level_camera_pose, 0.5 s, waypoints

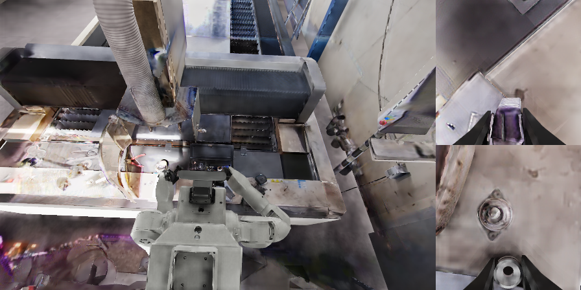R 15 1365 567, -41 91 -3, -8 0 100, 25. L -283 1353 607, 14 93 33, 74 12 -67, 29. Camera 1492, 2 83 56, 100 -3 0
R504841392459591497492500600025 L429838402514593533574512433029

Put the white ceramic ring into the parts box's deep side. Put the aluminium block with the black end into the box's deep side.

R501829404460592497493500600000 L432824405515591540562523425000
